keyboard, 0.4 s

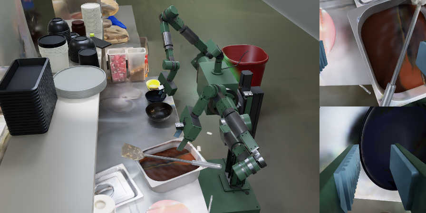R 13 1144 1815, -32 91 26, -46 -39 80, 28. L 86 935 1088, -41 91 -4, -10 0 99, 85. Camera 1243, 0 56 83, 100 0 0

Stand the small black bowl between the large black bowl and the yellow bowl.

R> d9 r104 w60 k12 e9 j4 z48
